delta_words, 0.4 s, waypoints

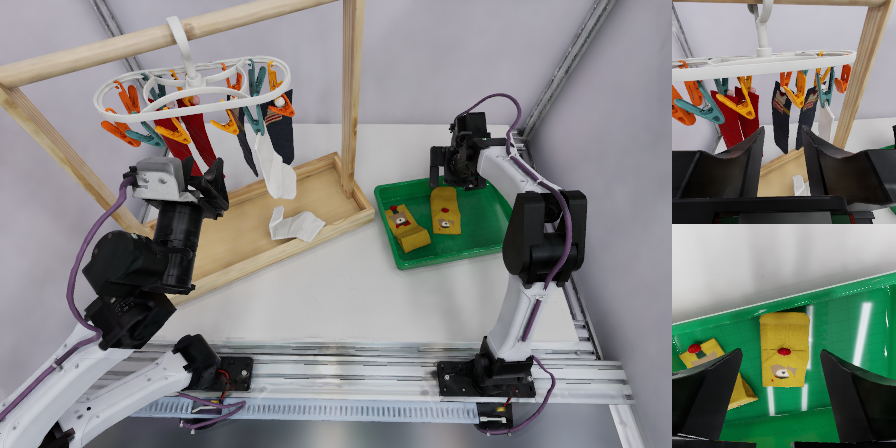R 297 779 588, 3 87 50, 100 0 -4, 86. L -212 430 371, 8 -26 96, 100 1 -8, 38. Camera 864, -1 86 52, 100 1 0

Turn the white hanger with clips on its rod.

R right 3 down 24 away 4 ccw 2 tipright 1 open 1 L left 34 down 2 away 2 tipaway 0 open 1
